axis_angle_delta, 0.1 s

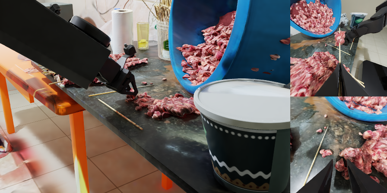R 557 40 28, 71 5 -70, 9 -100 1, 35. L 466 285 136, 39 -85 -35, -91 -42 0, 3. Camera 69 -748 389, 52 76 -38, 82 -57 0

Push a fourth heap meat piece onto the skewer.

right position: -0.5 -0.1 -1.1; rotation: 0.45 0.88 -0.16 1.0; gripper: 3.6
left position: 0.0 0.0 0.0; rotation: -0.25 0.26 0.93 0.1; gripper: 0.0
